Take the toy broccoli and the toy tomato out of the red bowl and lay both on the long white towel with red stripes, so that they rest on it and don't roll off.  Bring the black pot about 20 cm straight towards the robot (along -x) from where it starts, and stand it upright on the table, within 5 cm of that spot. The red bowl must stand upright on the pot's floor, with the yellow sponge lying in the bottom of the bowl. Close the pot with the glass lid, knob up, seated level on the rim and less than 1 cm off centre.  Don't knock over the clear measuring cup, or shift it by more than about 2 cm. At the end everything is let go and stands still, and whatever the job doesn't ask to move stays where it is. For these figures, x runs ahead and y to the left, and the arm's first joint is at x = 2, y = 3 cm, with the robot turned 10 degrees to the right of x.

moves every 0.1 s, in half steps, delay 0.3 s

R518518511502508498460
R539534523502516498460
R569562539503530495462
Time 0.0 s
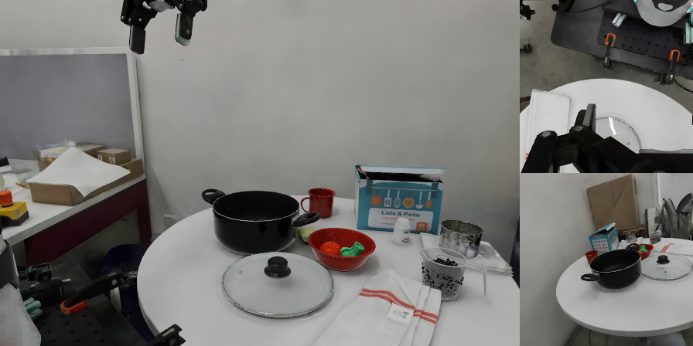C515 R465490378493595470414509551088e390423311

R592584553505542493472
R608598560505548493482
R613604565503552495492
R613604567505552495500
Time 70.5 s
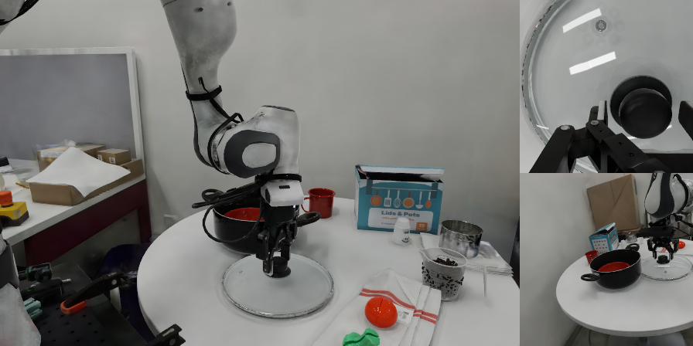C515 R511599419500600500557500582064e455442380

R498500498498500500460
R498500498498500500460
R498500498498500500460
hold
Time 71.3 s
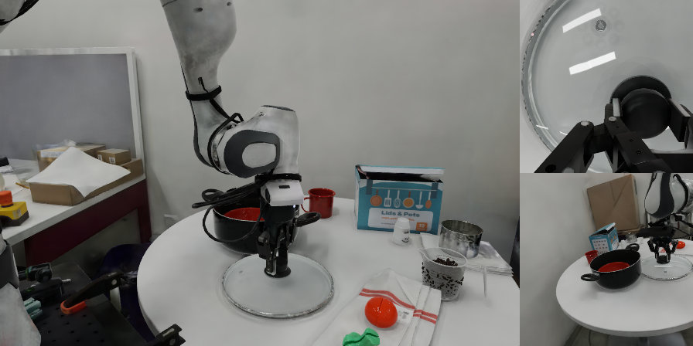C515 R511599419500600500557500582046e455442380

hold
hold
hold
R502488477
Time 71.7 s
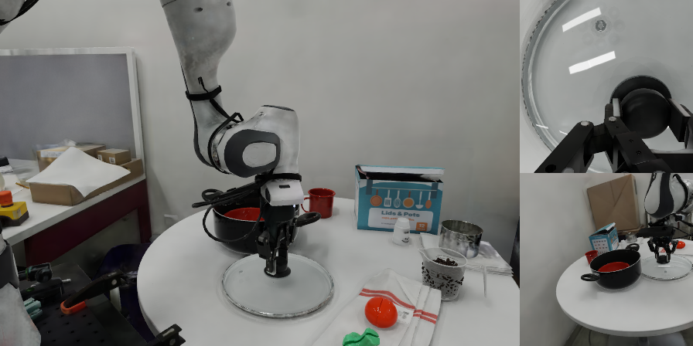C515 R511599419500600500557500582046e455442380

R504474456
R504446440
R504416430
R501370443
R498330462506494499490
R494350481508494498490
R485342507509496496490
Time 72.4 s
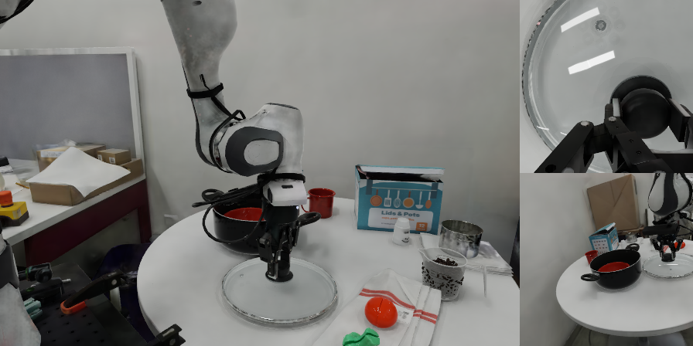C515 R512596412499600497558503581046e453439378

R478342523507496496490
R476370552505498497490
R476398572505498497490
R479426588505498495490
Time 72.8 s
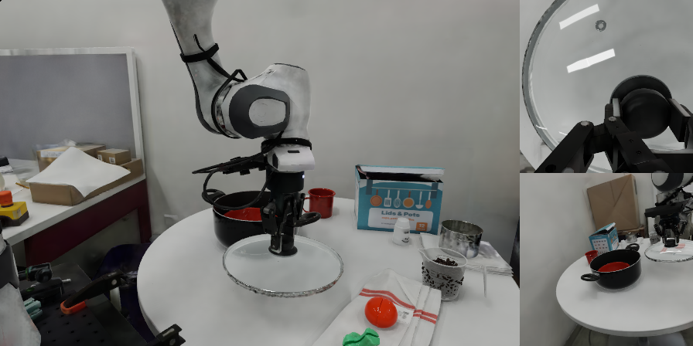C515 R513578410498600497557503582046e446429368

R490450571505498495490
R495466576505500495490
R500472582503500495490
R501478596
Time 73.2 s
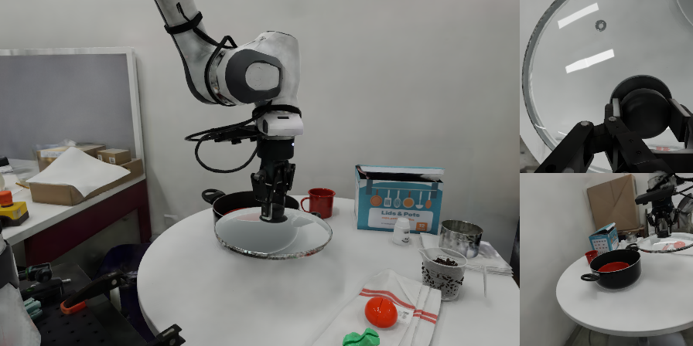C515 R508566419498600498557503582046e439425364

R505482585
R506484591
R505486595
R504484603
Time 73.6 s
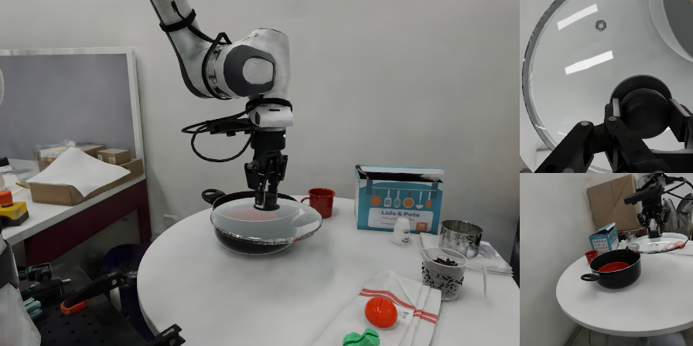C515 R505564429498600498557503582046e438426367

R505482589505500497490
R504482593505500497490
R503482597
R501482608
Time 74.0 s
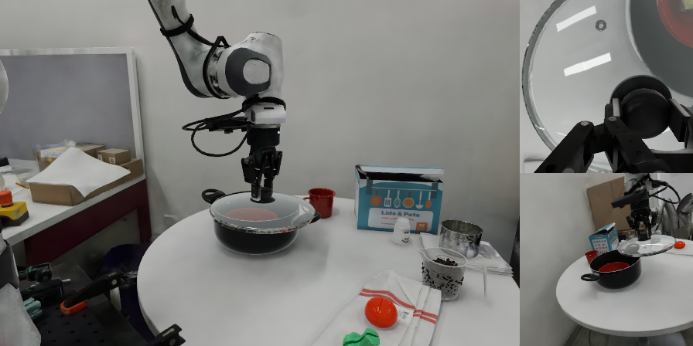C515 R502564441498600498557503582046e439428372

R502482593
R501484598
R501484600
R502484602
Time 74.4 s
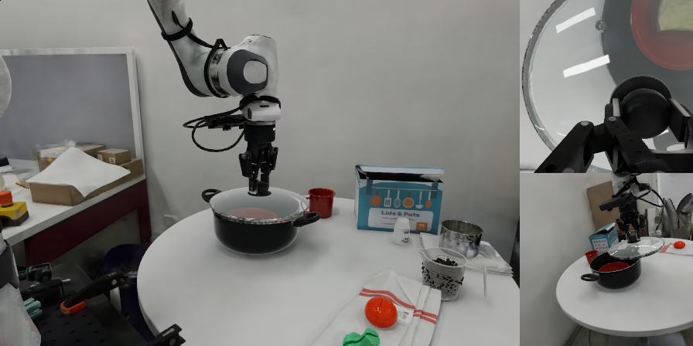C515 R501564452499600498556503583046e439432378

R502482591
R503494579
R507500566
R507506558
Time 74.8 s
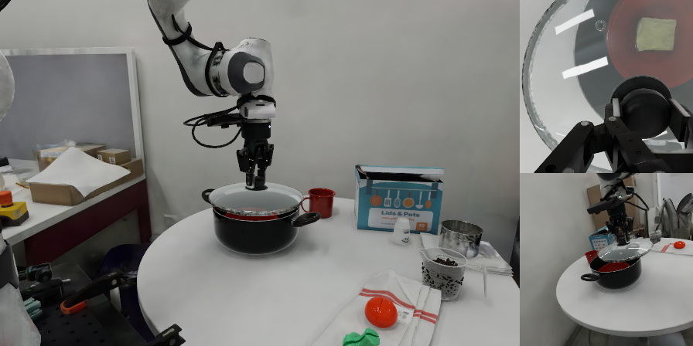C515 R499564463499600497556503583046e440436383

R508502549506502499490
R508502541506502501490
R509498533506500501490
R510498529506500501490
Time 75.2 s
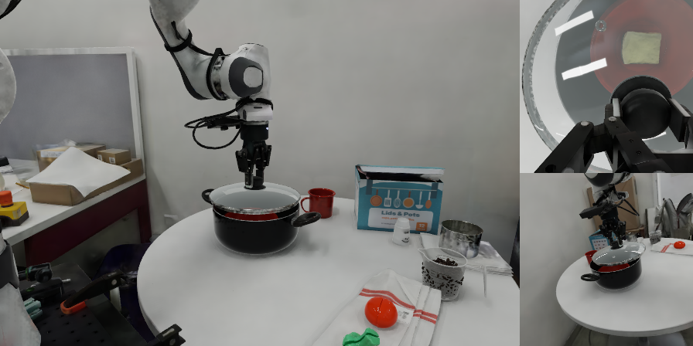C515 R498567470500600497556503583046e440440388

R509496525508502500490
R507498525508502500490
R507498525508502500490
R507492527510502500490
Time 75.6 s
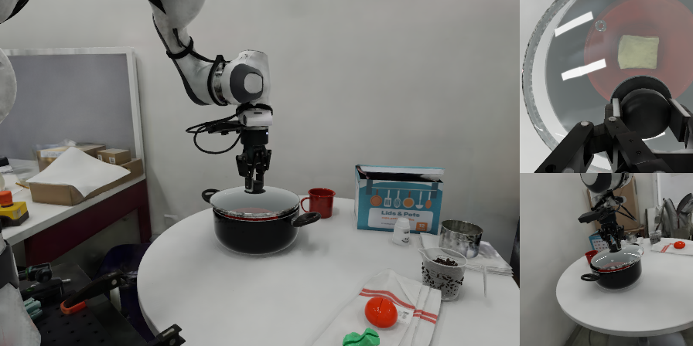C515 R498570472500600496556503583046e441443390

R509488527510502500490
R510482529510502500490
R509480527512502500490
R509480527510502500490
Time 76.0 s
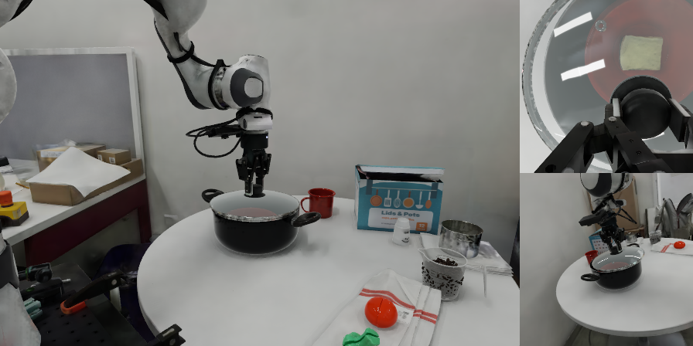C515 R498573472499600495556504583046e441444391

R509480525510502500490
R509482523510500500490
R507486515508500498490
R503492505
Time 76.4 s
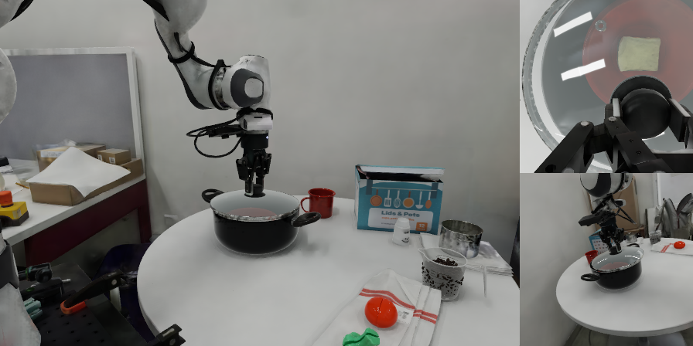C515 R498572473500600496557504582046e442444391

R500496498
R497496496
R497496495
R497496495
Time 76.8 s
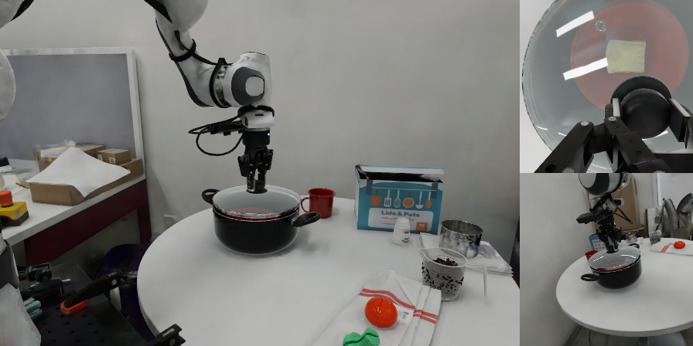C515 R499571476500600500557500582046e442444391

R495498493
R492502491
R492508491
R495514493
R497514495
R497516495
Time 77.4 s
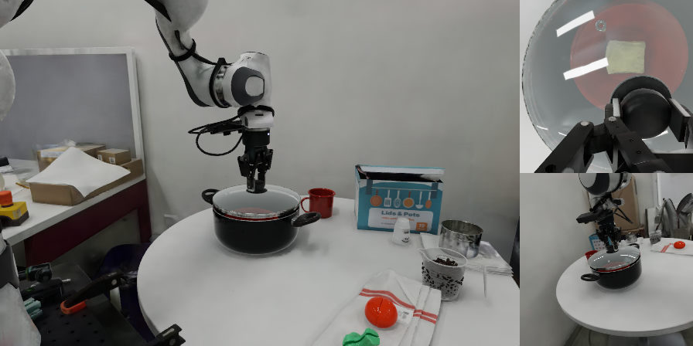C515 R499571476500600500557500582046e442444391

R499520496
R500522498
R500520500
R502516502
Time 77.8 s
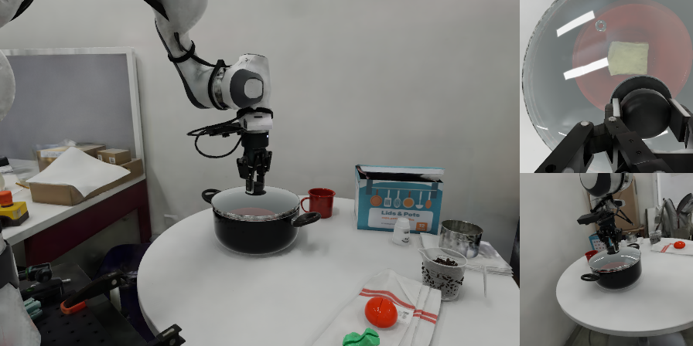C515 R498572475500600500557500582046e442444391

R502514502
R502514502
R502514502
R502514502
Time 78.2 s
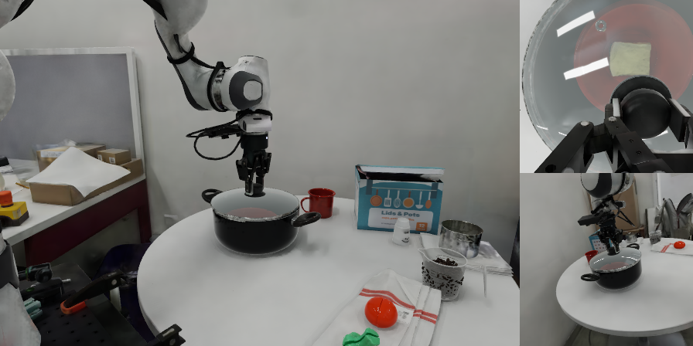C515 R498573475500600500557500582046e442444391

R502512502
R502508502
R502506500
R502504500
R502504500
R502504500
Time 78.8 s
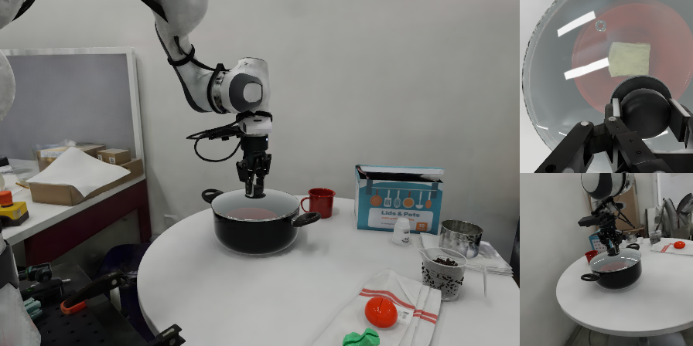C515 R498574475500600500557499582046e442445392

R502504500
R502504500
R502504500
R502504500
R502504500
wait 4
R500502500500500500540
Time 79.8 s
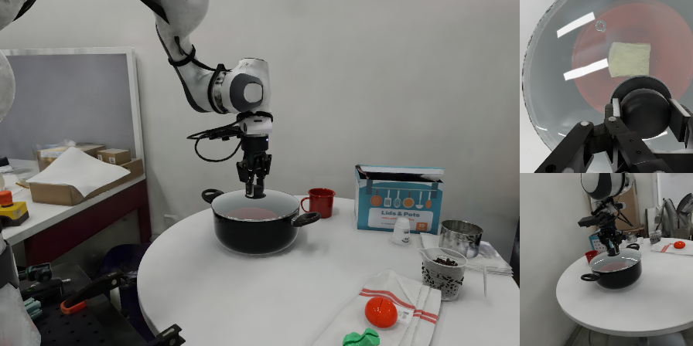C515 R498574475500600500557500582046e442445392

R500502500500500500540
R500502500500500500540
R500500500500500500536
R491472506500500500526
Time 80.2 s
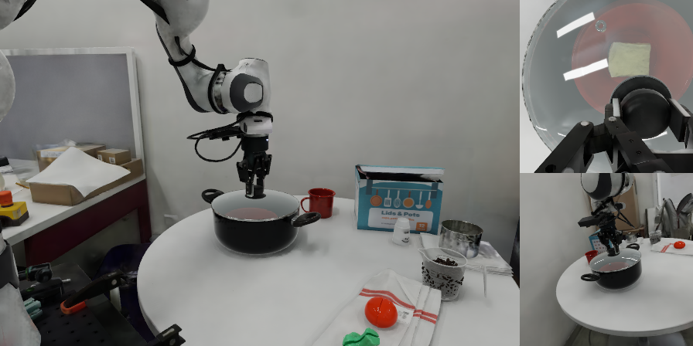C515 R498574475500600500557500582049e442445392

R482444512500500500517
R456438527500500500508
R431440534
R416448539
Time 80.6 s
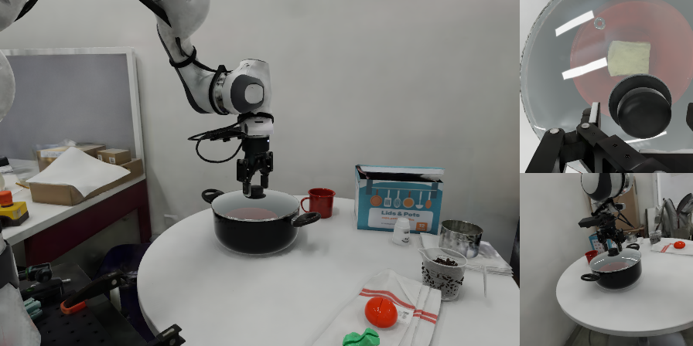C515 R499574476500600500556500583084e442445392

R406464541
R406478541496506501500
R408488541496506501500
R436490525496506501500
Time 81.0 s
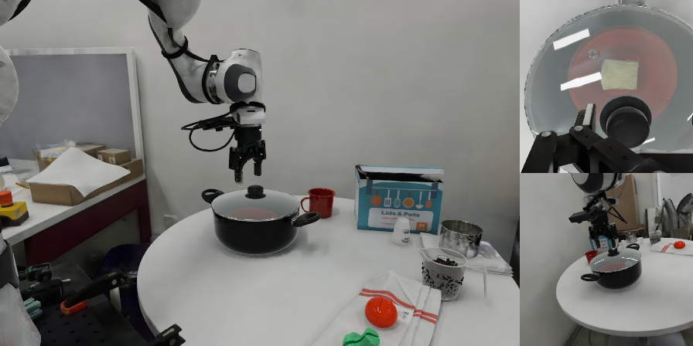C515 R492568483500600502555499584088e439444392

R438494529496506499500
R437498533496506499500
R425500543496506499500
R440502534496506499500
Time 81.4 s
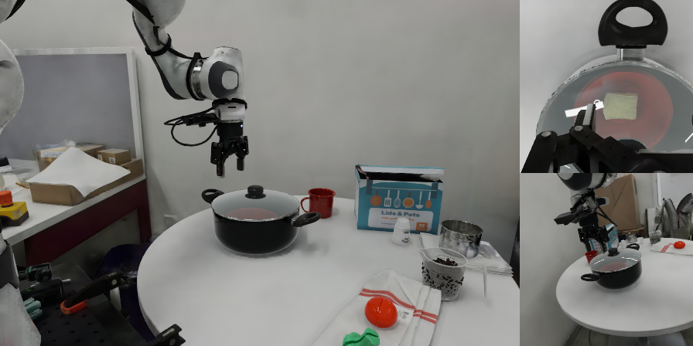C515 R480567489499600502554499584088e435444394

R438506537494504499500
R436512539493504497500
R433514544495506497500
R439536541495506497500
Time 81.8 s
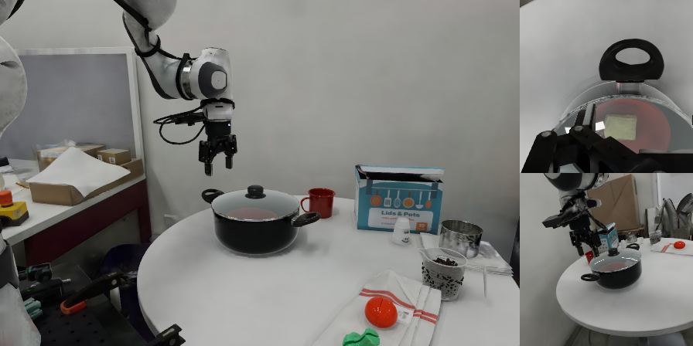C515 R470567495499600502555499584088e432445396

R447556533495506497500
R469576520495504497500
R486590511497504496500
R498566509499506496500
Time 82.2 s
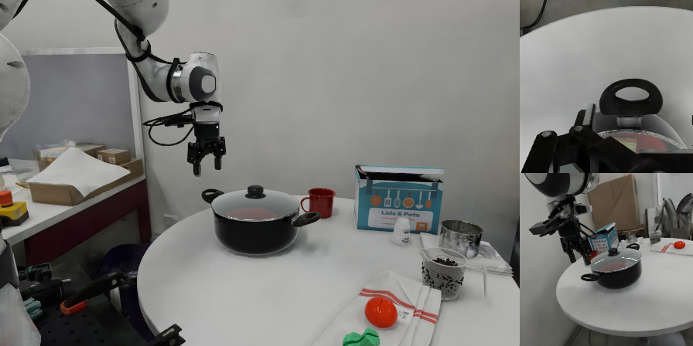C515 R461570501498600501555500584088e429449400

R503560505499506496500
R507550505502506498500
R507540503502506498500
R516528497
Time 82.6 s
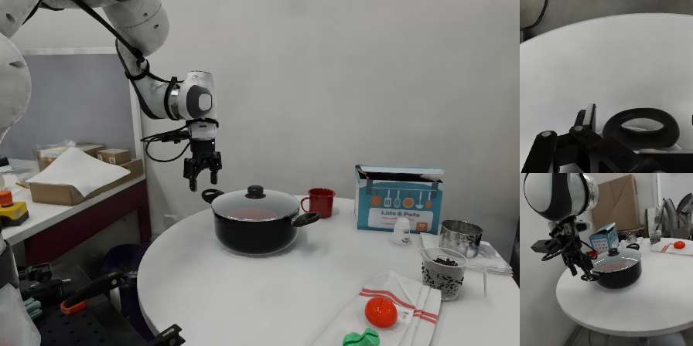C515 R458582502499600499555501584088e429456405

R521516492
R522506489
R515500493
R513496491
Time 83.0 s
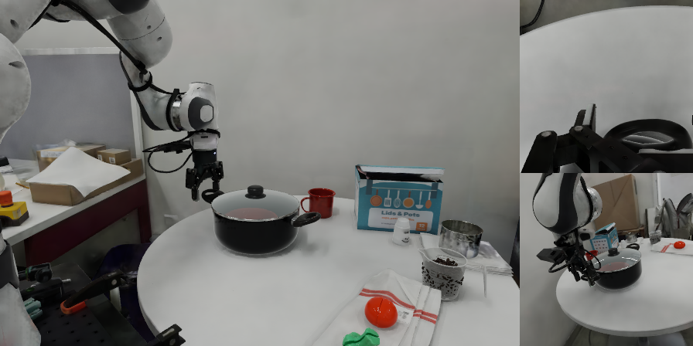C515 R460589501499600499555501583088e430460406

R508496490
R510496488
R511496486
R513496483
